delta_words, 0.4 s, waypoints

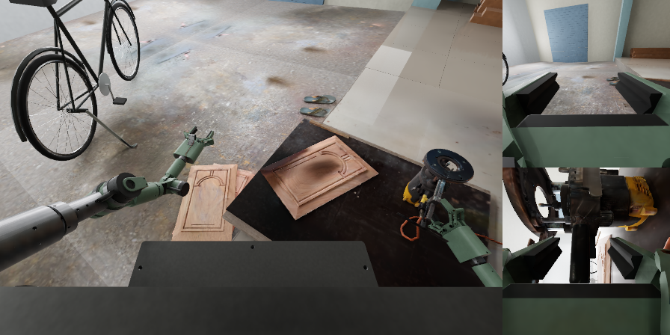R 694 737 393, -14 1 99, 0 100 -1, 64. L -227 703 785, 34 0 94, 94 0 -34, 75. Base. Camera 868, 0 79 62, 100 0 0

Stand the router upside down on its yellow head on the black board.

R right 24 up 4 near 61 tipaway 0 open 2 B500500501
